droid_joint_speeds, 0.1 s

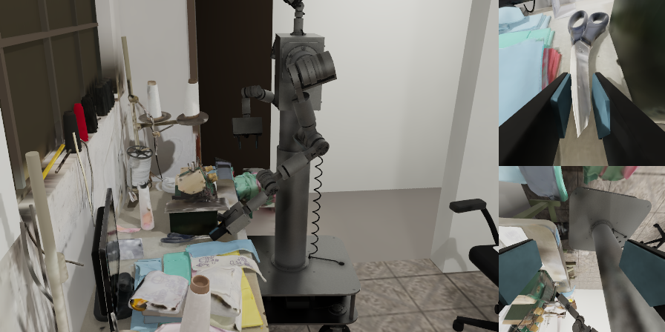R joints 103 -71 44 115 38 -94 -42, 221 -253 156, -5 35 -94, -99 -14 0, 81. L joints -70 -113 72 -87 -11 9 39, 356 447 27, 79 17 -59, 12 -99 -12, 19. Torso joints 174. Base. Camera 238 1916 841, -1 -94 -34, -100 1 0

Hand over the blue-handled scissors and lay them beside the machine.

[-0.01, -0.01, 0.02, 0.00, -0.01, -0.02, -0.02, 0.00, 0.00, 0.00, 0.01, 0.00, 0.04, -0.01, -0.05, 0.91, 0.000, 0.000, 0.000, 0.00]
